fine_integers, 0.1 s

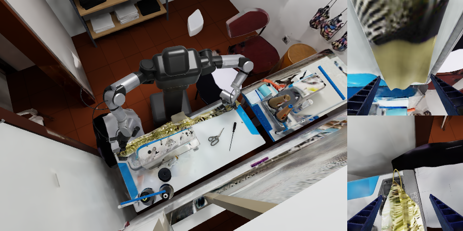R 354 -536 102, 18 -55 -82, -98 -11 -14, 92. L 148 488 19, -13 35 -93, -95 -31 2, 100. Camera 743 -173 1588, -35 7 -93, 20 98 0
35418,-53620,10214,19996,-18781,7626,9228,14812,48791,1890,-23327,17051,4691,9971

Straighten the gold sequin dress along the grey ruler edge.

32611,-52324,13832,20042,-18818,7556,9318,14943,48690,1851,-23316,17053,4654,10300
